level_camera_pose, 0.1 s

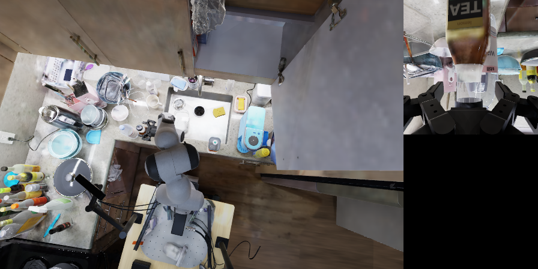R -409 1347 272, -89 39 23, -25 0 -97, 77. Camera 1532, 0 99 17, 100 0 0
R398837318411539523475500403077

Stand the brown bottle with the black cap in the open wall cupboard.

hold
